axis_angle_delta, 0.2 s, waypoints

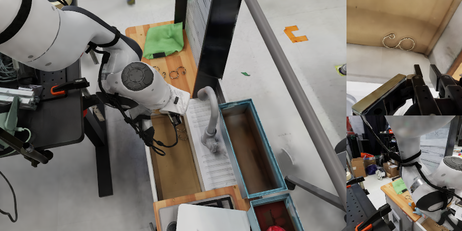R 619 -166 170, 28 18 -94, -29 95 9, 20. Camera 549 -570 959, 7 45 -89, 99 -16 0

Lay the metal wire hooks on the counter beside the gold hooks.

position: 0.2 -2.0 -3.3; rotation: 0.07 0.08 -0.99 5.5; gripper: 1.9
